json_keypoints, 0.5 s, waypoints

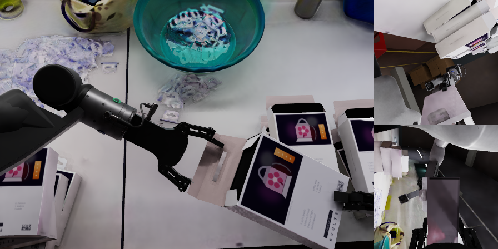R 207 -144 274, 15 95 28, -13 -27 96, 48. L 272 53 279, -41 -87 -29, 79 -49 37, 70. Camera 124 95 803, 38 -3 -92, -5 -100 1
{"right": {"points": [189.7, -258.3, 240.5, 211.5, -135.5, 241.9, 203.0, -153.5, 306.9]}, "left": {"points": [320.8, 157.3, 313.9, 307.3, 31.2, 295.9, 236.5, 75.3, 263.1]}}

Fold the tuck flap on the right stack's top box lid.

{"right": {"points": [188.4, -257.6, 240.2, 208.8, -140.6, 262.0, 205.6, -147.4, 286.4]}, "left": {"points": [330.5, 176.5, 360.1, 317.6, 50.3, 342.0, 246.5, 94.7, 308.4]}}
